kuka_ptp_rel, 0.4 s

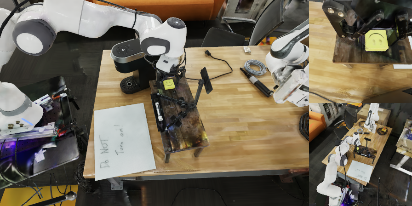R joints -6 47 -12 -68 9 115 83, 734 -188 210, 0 0 -100, -98 21 0, 75. Camera 423 -711 952, 22 50 -84, 92 -40 0

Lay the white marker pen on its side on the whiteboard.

PTP_REL {A1 -0.42, A2 -3.36, A3 -0.70, A4 -0.15, A5 -0.35, A6 -3.72, A7 -0.88}
GRIP(64.1)
